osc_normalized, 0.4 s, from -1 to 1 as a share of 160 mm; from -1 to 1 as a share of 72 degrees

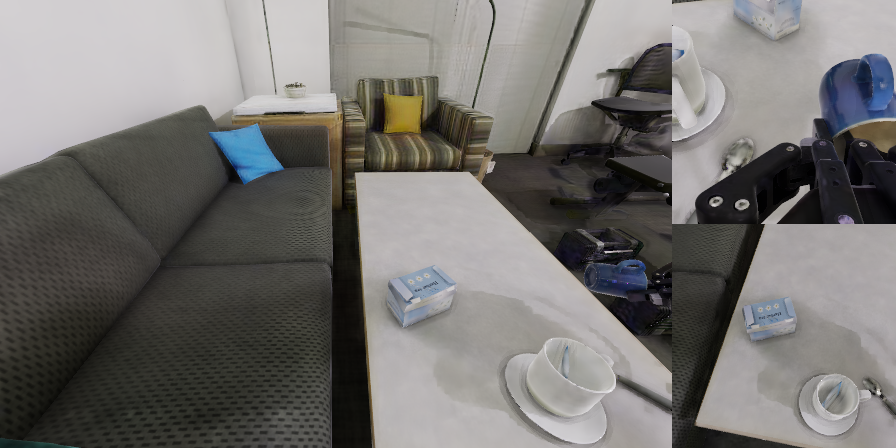R 530 -128 125, 48 72 -50, 84 -54 4, 10. Camera 282 464 511, 83 -13 -55, -17 -99 -2

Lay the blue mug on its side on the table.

[0.000, -0.001, -0.218, 0.001, 0.002, 0.001, 1.00]
